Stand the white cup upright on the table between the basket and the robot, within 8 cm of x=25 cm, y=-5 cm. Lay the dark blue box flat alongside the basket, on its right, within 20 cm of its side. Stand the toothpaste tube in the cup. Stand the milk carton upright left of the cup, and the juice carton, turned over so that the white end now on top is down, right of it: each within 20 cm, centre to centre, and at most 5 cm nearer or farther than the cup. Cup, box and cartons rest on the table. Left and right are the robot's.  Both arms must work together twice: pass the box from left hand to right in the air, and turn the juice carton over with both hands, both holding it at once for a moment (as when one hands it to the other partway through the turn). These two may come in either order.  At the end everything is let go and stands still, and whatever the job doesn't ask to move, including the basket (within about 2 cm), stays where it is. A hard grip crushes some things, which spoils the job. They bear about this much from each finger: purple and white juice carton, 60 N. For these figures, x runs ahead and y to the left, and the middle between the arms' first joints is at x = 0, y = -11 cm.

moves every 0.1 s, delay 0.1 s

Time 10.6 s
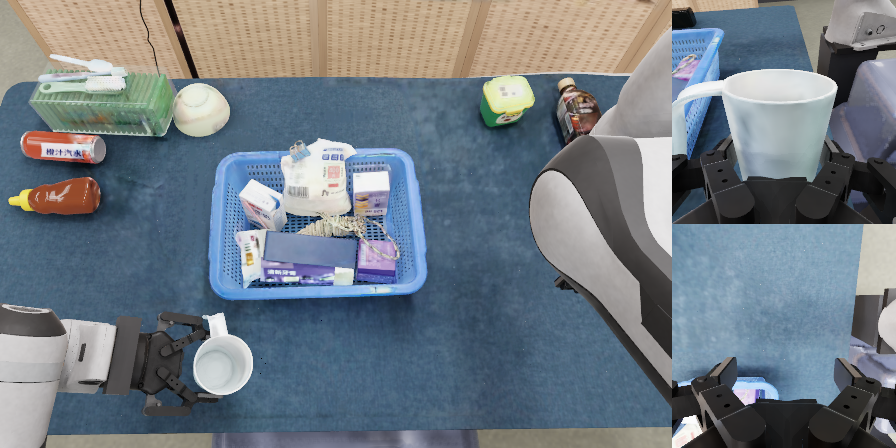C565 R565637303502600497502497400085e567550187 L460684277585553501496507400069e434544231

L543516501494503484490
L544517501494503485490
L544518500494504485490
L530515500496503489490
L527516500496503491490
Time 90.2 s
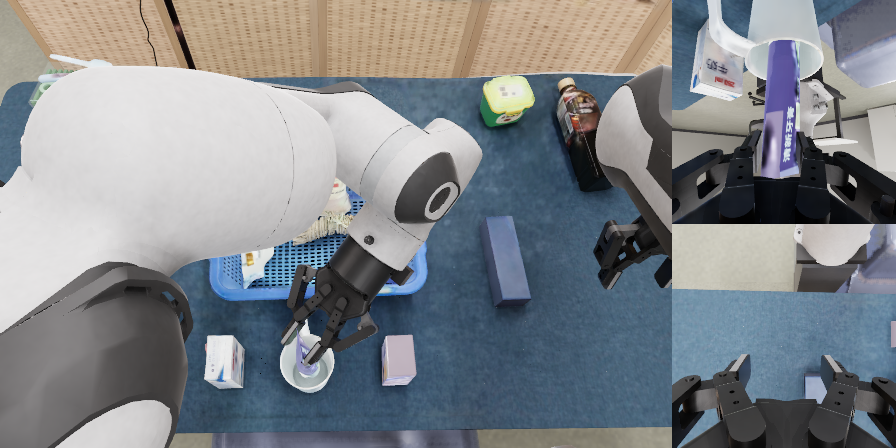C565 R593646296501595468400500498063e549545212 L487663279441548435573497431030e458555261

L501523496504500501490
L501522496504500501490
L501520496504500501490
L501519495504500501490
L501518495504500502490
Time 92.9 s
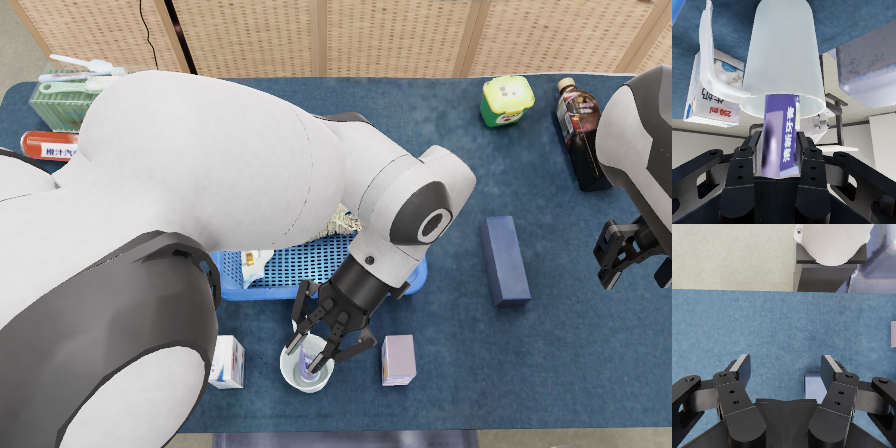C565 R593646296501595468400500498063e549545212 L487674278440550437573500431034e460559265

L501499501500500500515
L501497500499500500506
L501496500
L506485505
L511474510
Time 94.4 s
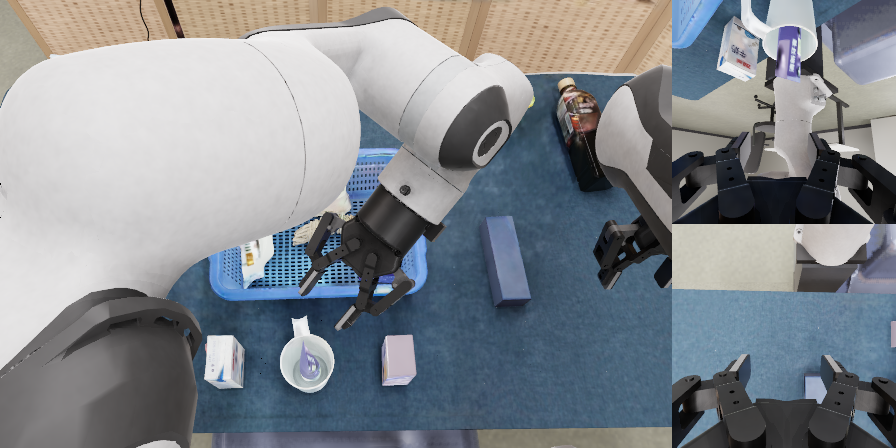C565 R593646296501595468400500498063e549545212 L495645288440553440572503431052e460554258

L505497498495499500500
L505497498495499500500
L505498499495500500500
L504499501496500500500
L503500501
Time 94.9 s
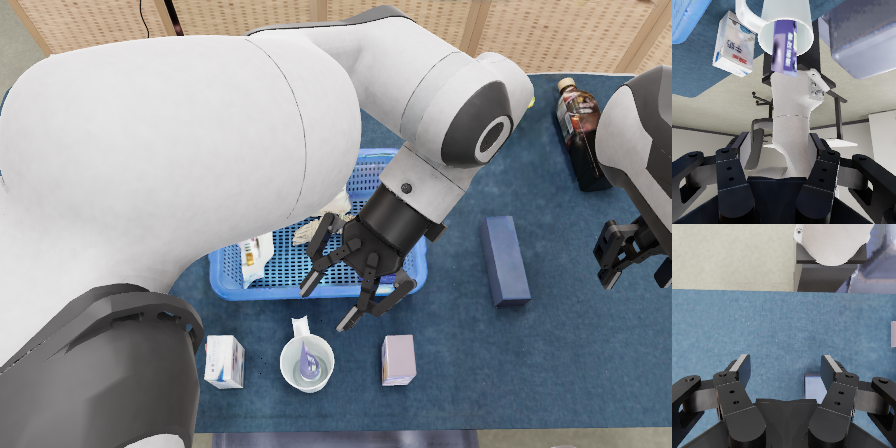C565 R593646296501595468400500498063e549545212 L495644287440550438572501431052e460555259

L502500501
hold
hold
hold
hold
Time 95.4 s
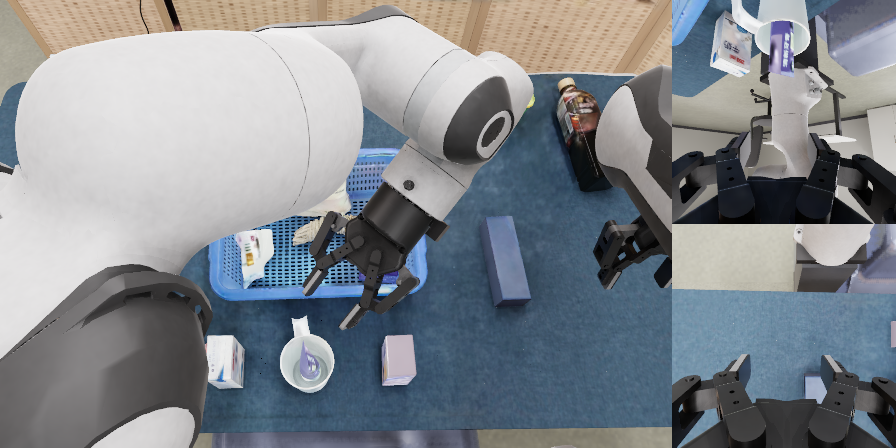C565 R593646296501595468400500498063e549545212 L496644287440549437572499431052e460556261

hold
hold
hold
hold
hold
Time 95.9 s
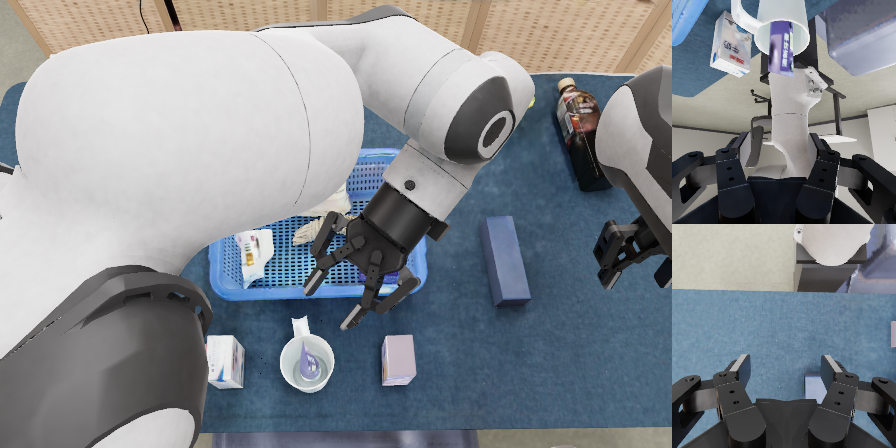C565 R593646296501595468400500498063e549545212 L496644287440549437572499431052e460556261

hold
hold
hold
hold
hold
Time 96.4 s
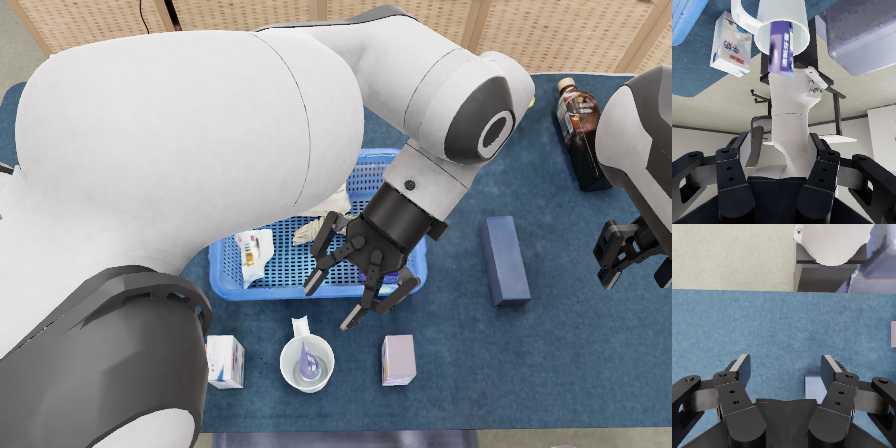C565 R593646296501595468400500498063e549545212 L496644287440549437572499431052e460556261

hold
hold
hold
hold
hold
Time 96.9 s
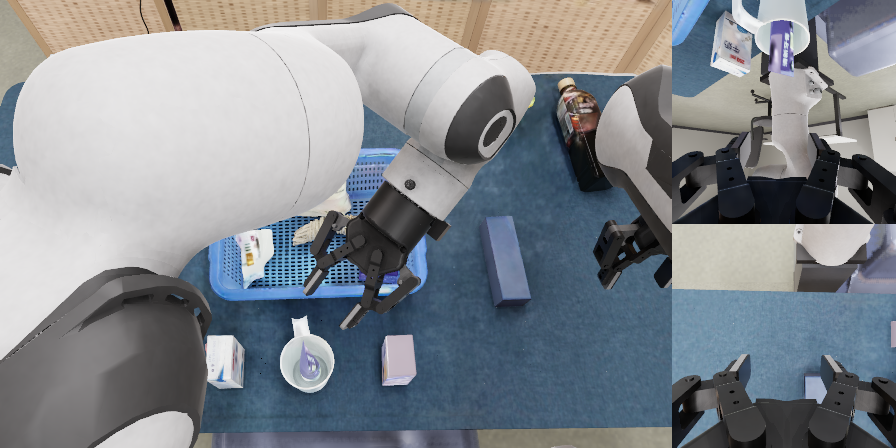C565 R593646296501595468400500498063e549545212 L496644287440549437572499431052e460556260

done
